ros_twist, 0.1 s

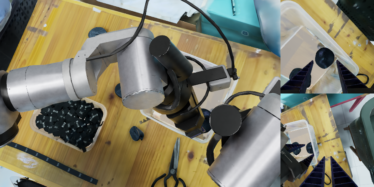R 314 -162 128, 25 6 -97, -29 -95 -13, 15. L 333 -65 34, 1 -35 -94, -76 -61 22, 62. Camera 198 -147 854, 17 26 -95, 35 -92 -19

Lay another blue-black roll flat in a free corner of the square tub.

right_twist: {linear: {x: 0.000, y: 0.000, z: 0.000}, angular: {x: 0.00, y: 0.00, z: 0.00}}
right_gripper: {position: 0.014}
left_twist: {linear: {x: 0.003, y: 0.002, z: 0.000}, angular: {x: 0.00, y: 0.00, z: 0.00}}
left_gripper: {position: 0.069}
